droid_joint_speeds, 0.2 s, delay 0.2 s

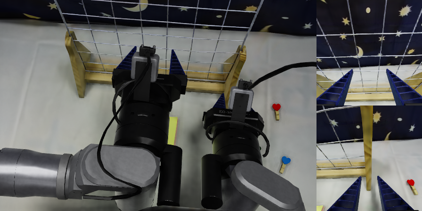R joints -22 -32 54 -107 28 66 -12, 445 -130 74, 87 -3 -50, -3 -100 0, 36. L joints -51 33 -75 -112 -28 88 -3, 479 48 205, 97 -3 -25, -3 -100 0, 73. Camera 137 14 876, 33 2 -94, 7 -100 0

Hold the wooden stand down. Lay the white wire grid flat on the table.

[-0.11, 0.06, -0.03, 0.28, -0.04, -0.16, 0.04, 0.70, 0.00, -0.04, 0.09, 0.19, 0.02, -0.17, 0.02, 0.34]
